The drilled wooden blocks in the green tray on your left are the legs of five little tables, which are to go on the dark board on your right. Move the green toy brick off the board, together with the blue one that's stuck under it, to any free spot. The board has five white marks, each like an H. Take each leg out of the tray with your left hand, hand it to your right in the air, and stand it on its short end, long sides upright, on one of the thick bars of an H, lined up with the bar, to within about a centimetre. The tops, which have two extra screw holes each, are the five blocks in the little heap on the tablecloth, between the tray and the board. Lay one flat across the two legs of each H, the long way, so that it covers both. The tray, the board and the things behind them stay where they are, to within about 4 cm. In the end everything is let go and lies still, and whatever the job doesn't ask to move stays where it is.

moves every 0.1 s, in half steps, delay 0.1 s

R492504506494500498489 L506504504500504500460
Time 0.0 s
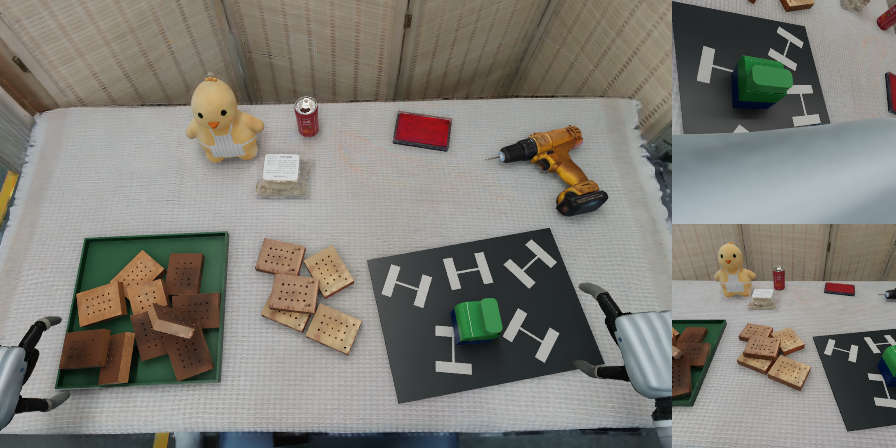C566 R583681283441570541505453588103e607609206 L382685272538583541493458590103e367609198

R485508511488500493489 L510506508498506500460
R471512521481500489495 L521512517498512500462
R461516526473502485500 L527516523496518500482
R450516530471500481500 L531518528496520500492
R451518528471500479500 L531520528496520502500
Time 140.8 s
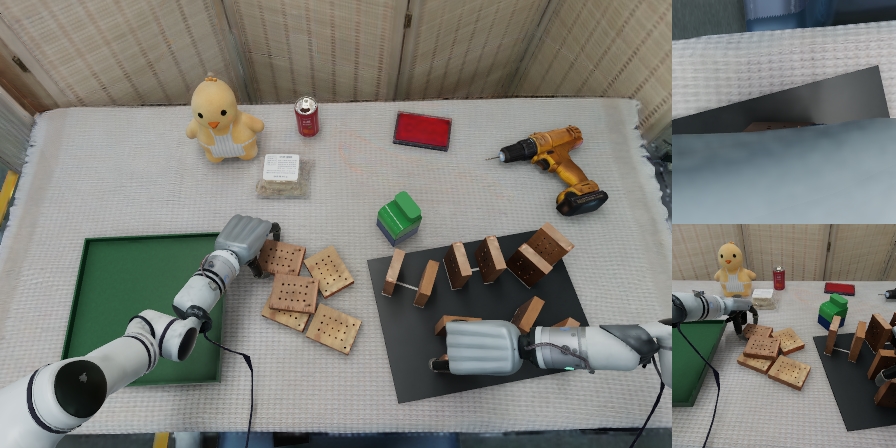C566 R542708274497597474400500508082e582606249 L455725328540591489523501597066e418625254

R510450503500506500500 L504436504
R523458511500516500500 L510428505506494498490
R533470516498524500500 L514426503510492499490
R541478518498528500500 L522432499510492499490
R543480520498528502500 L524436499510494499490
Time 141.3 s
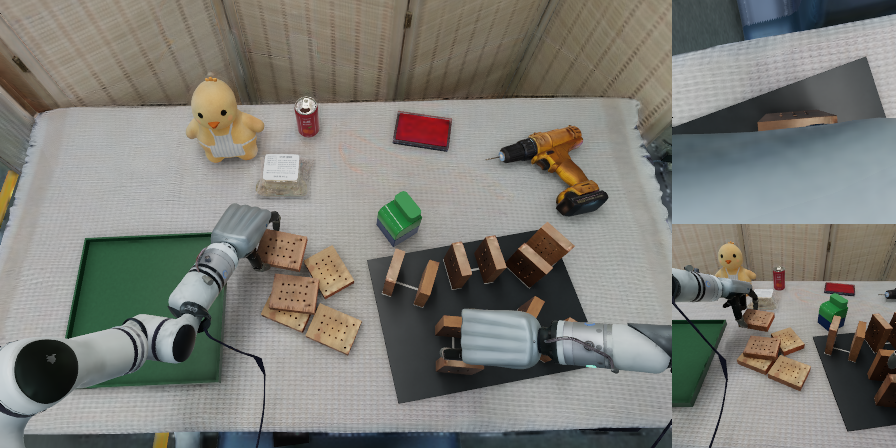C566 R546699276494596474402499519082e585597247 L458710327539592495520496598066e418612258

R543482520498530502500 L538450496508496498490
R543482520498530502500 L548464492508496500490
R541482520498530502500 L563478487506496500490
R541482522500530500500 L569488485
R541480520498530500500 L571490484502500498490
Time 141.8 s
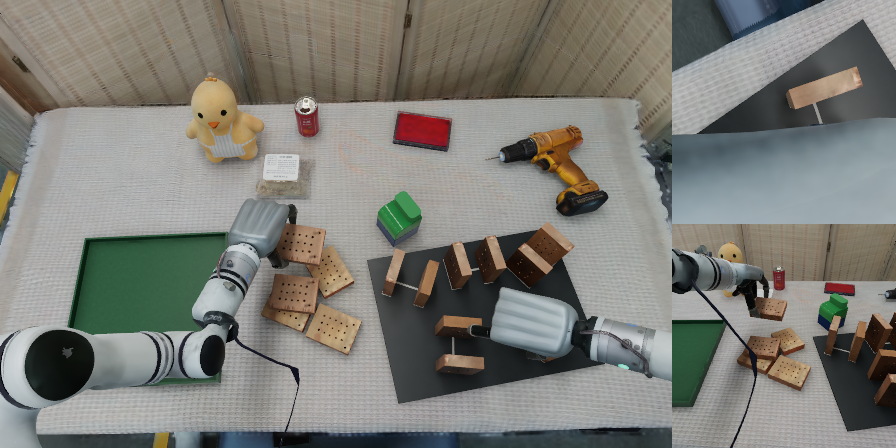C566 R557695281486596475410498543082e589593242 L469701325539592502517491598066e426605259

R541480520498530502500 L571488486
R543480522500530502500 L571490486502502498490
R541482520498530502500 L571490486
R541480522498530502500 L569488485500504500490
R541480522498530500500 L571488486498506500490
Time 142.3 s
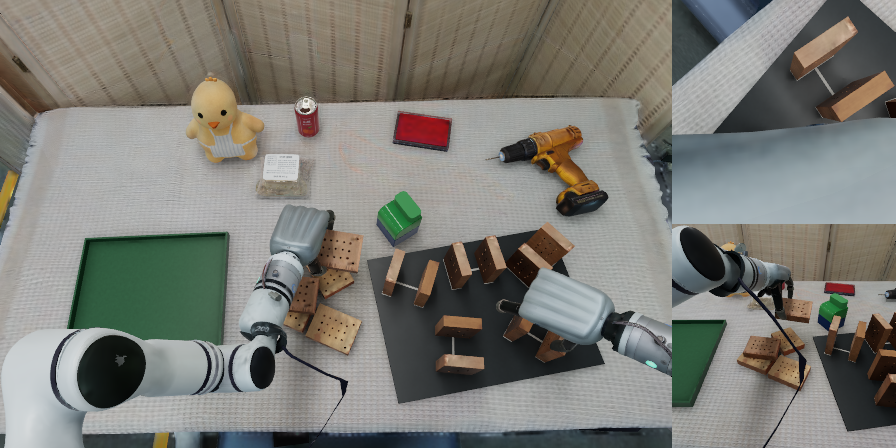C566 R567690286479595477424498565082e591588237 L486698322539592503518489598066e437605259

R543482520498532500500 L571488486496508500490
R541482520498530502500 L569490485494508500490
R541482520498530502500 L569490485494508498490
R541480520500530500500 L571490484494508498490
R539482518500528502500 L565490483492510500490
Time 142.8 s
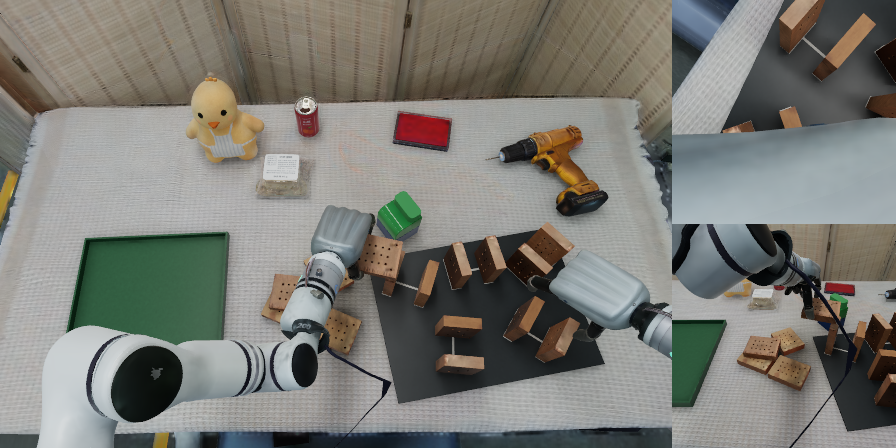C566 R577685291473595482443499582082e592583234 L503696318539592497525493597066e446603258

R535484516498524502500 L557490487492510500490
R527488513498520500500 L544492492494508498490
R514492509500510500500 L524496495
R512492509500510502500 L520502495498504500490
R516492509500512502500 L522504495498504500490
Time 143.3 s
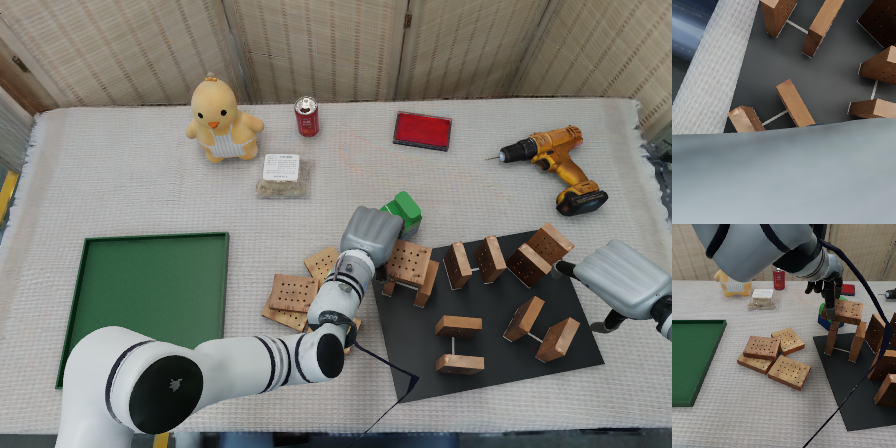C566 R583683294469594486458500591082e592580232 L513694316539591490531498595066e451602256

R518490509500512500500 L524502493496504500490
R512492507500510500500 L518504495
R512494507500510500500 L516502497498504500490
R508496506500506500500 L512502497
R506494506500506500500 L508504498
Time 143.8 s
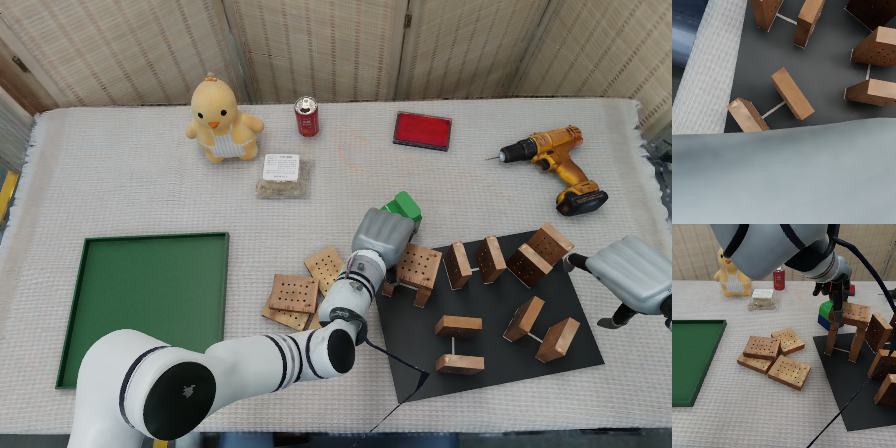C566 R587681295468594488466500594082e592578231 L518695315539591486534500594066e454603255

R508494506500506502500 L506508498
R510494506500508502500 L506512498
R508496504 L504508500
R504498502 L502504500
hold
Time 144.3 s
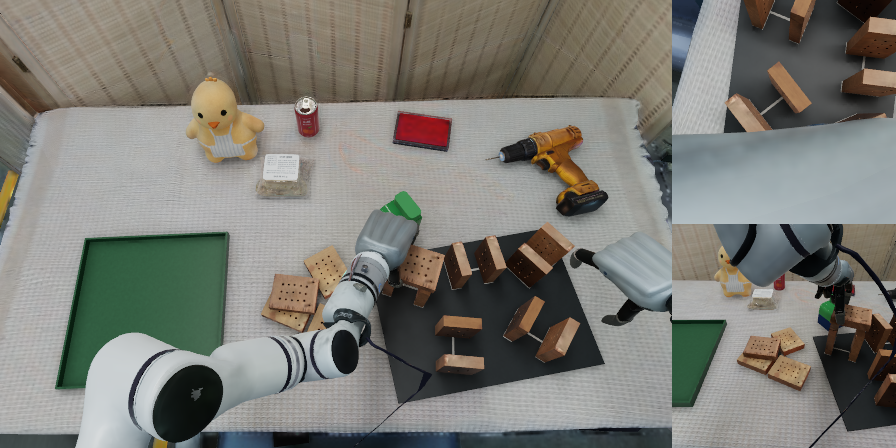C566 R589680296467594490470500595082e592577231 L519697314538591486534500594066e454605255

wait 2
L500504500
L498510500
L498514500498500500490
L500514502
L500514502
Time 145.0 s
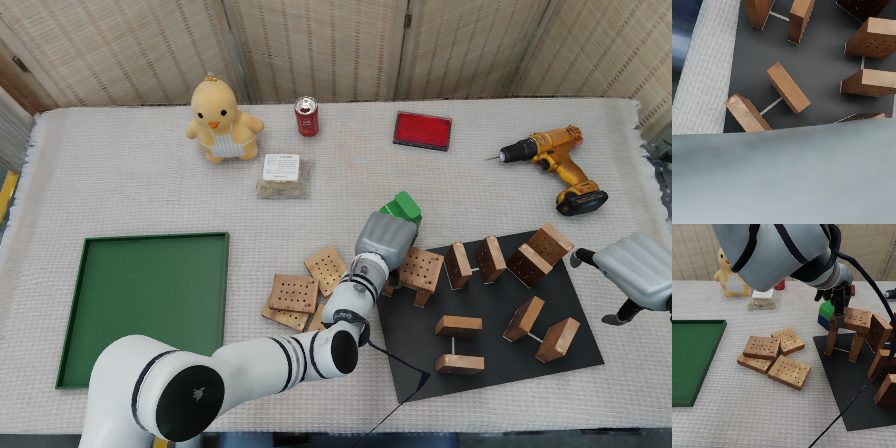C566 R589680296467594490470500595082e592577231 L519699314539591486534500594066e454606255

L498514500
L498512500
L500512500
L500508500
hold
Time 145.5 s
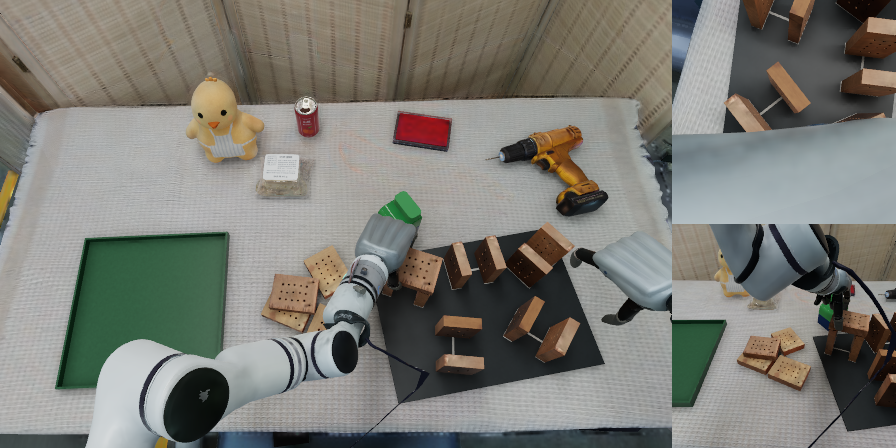C566 R589680297467594490470500596082e592577231 L519702315539591485534501594066e455609255

hold
hold
L498500500500500500528
L498500500500500500528
L500488500500500500524
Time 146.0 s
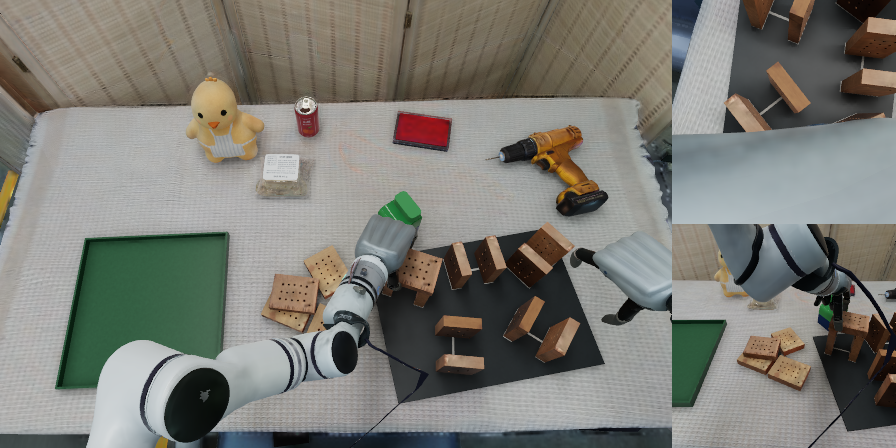C566 R589680297467594490470500596082e592577231 L519702314539591485534501594073e455609255

L500476500500500500506
L500452502502502500500
L498438498
L490436495504508500500
L482446491504512500500
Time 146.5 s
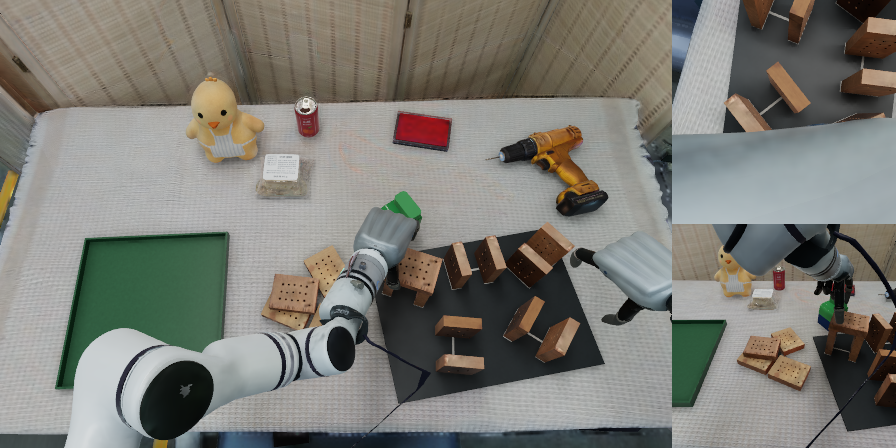C566 R589680297467594490470500596082e592577231 L518693314538591485536500593084e452602256

L469478482506512500500
L459502478508512500500
L451526470506510504500
L449530471508508506500
L449536469508506508500
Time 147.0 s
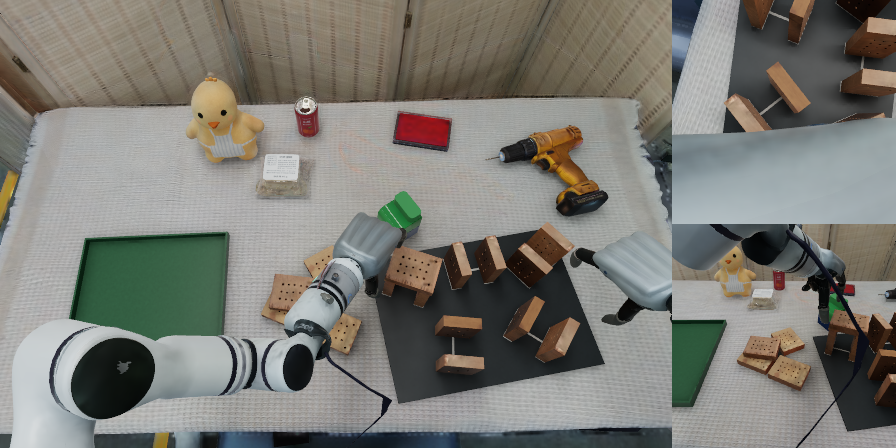C566 R589680297467594490470500596082e592577231 L509692309535593487545496589084e442598258

L447536469506504508500
L450538467505502510500
L450538467507500514500
L452538466507500516500
L450536465505498516500
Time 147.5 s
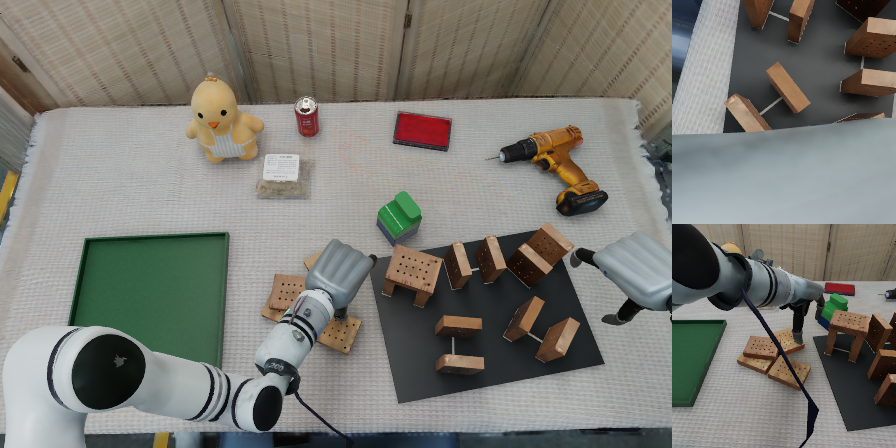C566 R589680297467594490470500596082e592577231 L496701301525596492547495588084e438604259

L450538467505494518500
L457534472505494518500
L473524479503496512500
L483522487503496510500
L487526489501496512500
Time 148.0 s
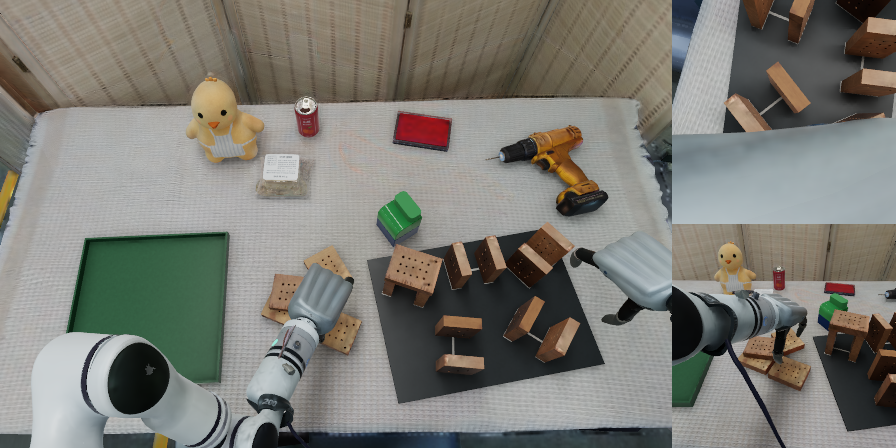C566 R589680297467594490470500596082e592577231 L486708295512599497544497590084e441609258

L491526490501496510500
L494520494502496508500
L496516494502498506500
L498508496
L498508498502498504500
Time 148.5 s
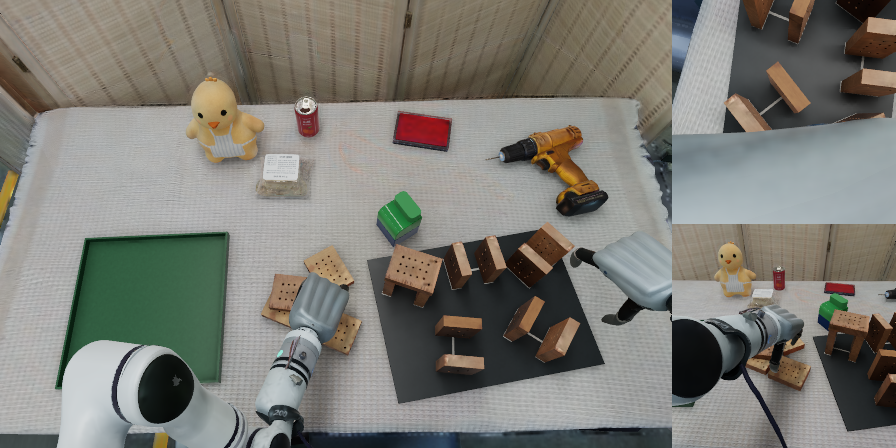C566 R589680297467594490470500596082e592577231 L484714293505600499542499591084e446614257

L498510500502498506500
L500514496500498506500
L500514496
L502510496500498502500
L500504498
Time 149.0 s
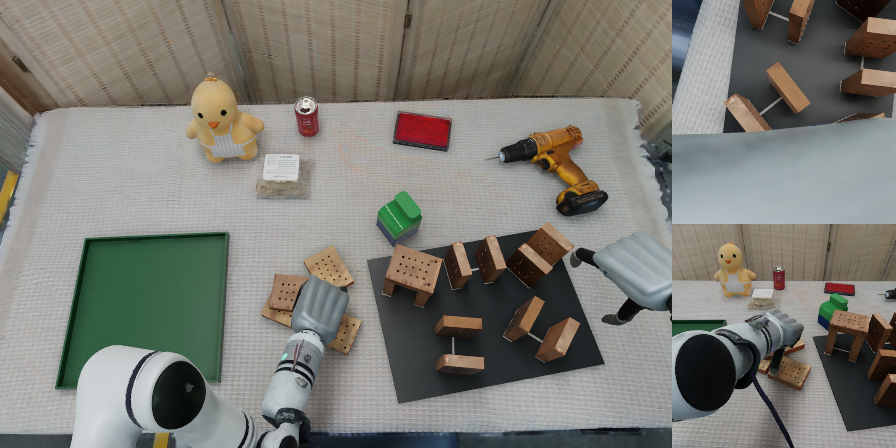C566 R589680297467594490470500596082e592577231 L483716293501600499540500592084e448616256

L500500498
hold
hold
hold
L502510498
L502518498
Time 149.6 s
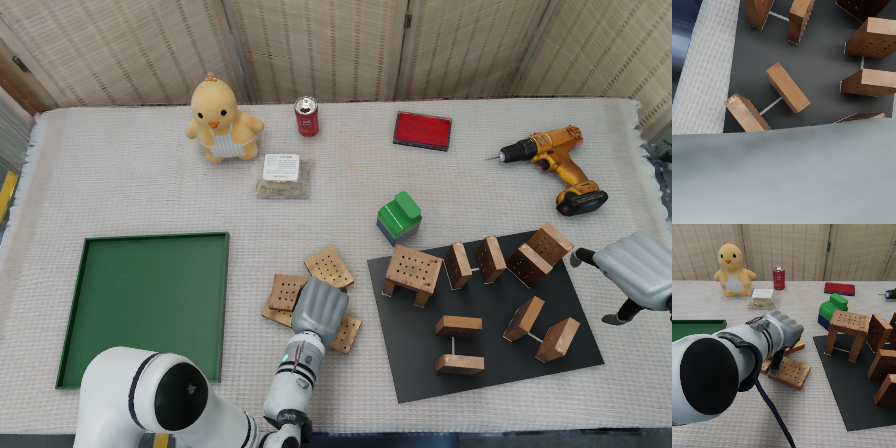C566 R589680297467594490470500596082e592577231 L483717293501600500540500592084e448617256

L500526498
L498526500
L498524498
L500518498
L500516498
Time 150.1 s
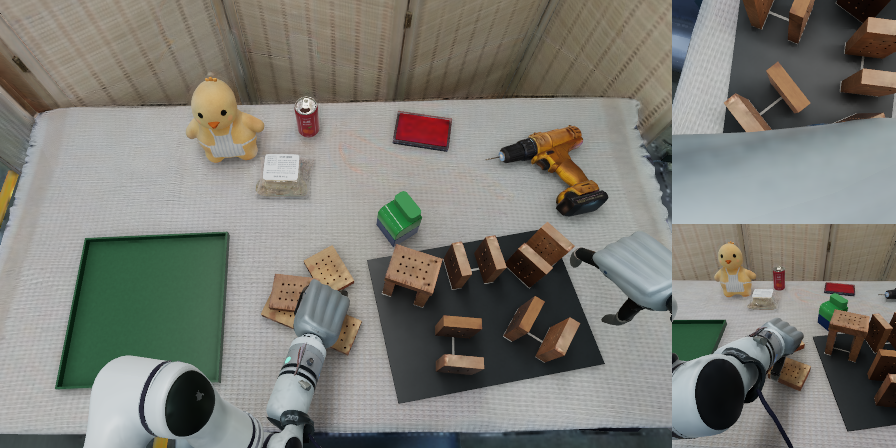C566 R589680297467594490470500596082e592577231 L483722293500600500540500592084e448622254

L500510500
L498510500
L500512500
L498516498
L500512498
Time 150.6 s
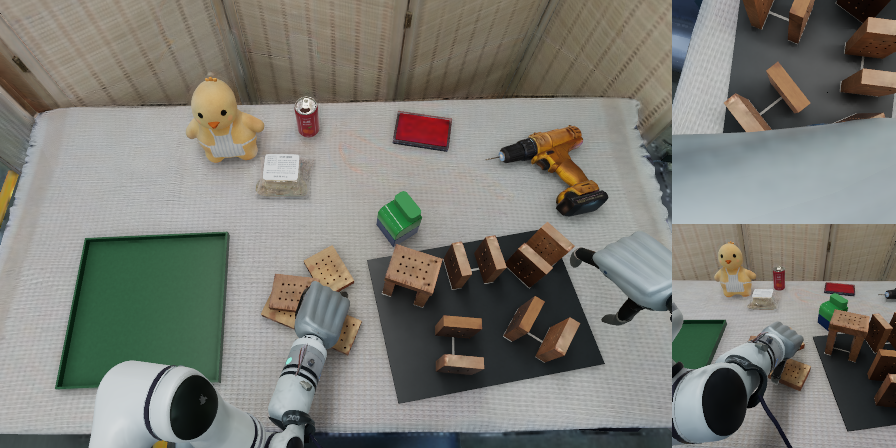C566 R589680297467594490470500596082e592577231 L483725293500600500540500592084e449624254

L498506498
hold
hold
hold
L500500500500500500460
L500500500500500500460
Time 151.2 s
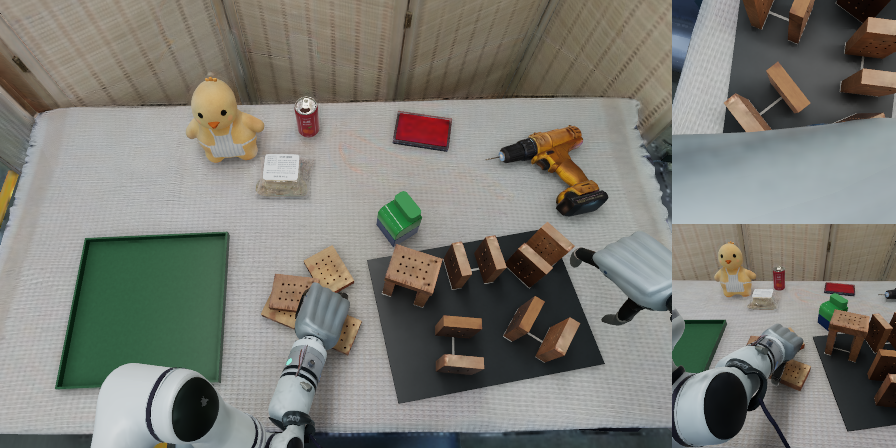C566 R589680297467594490470500596082e592577231 L483726293500600500540500592076e449625253

L500500500500500500460
L500500500500500500460
L500500500500500500460
L500500500500500500460
L500488500
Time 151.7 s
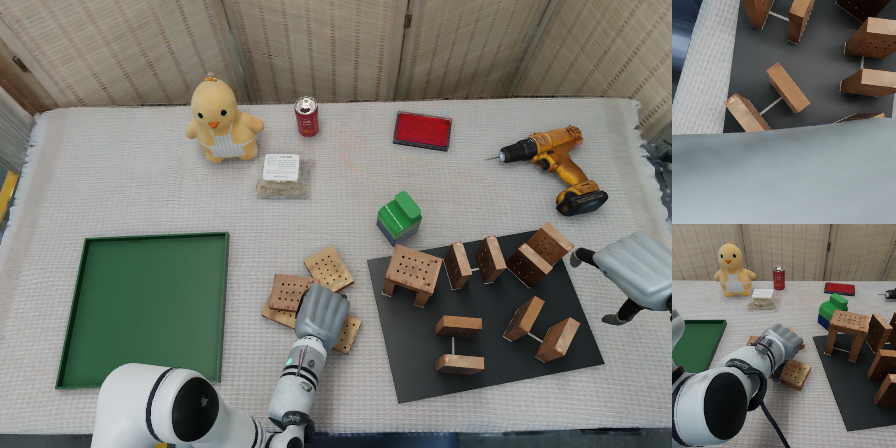C566 R589680297467594490470500596083e592577231 L483726293501600500540500592066e448624253

L500478500
L506456504500504498490
L512444505498506498490
L532446504496516492490
L548456498493524486490
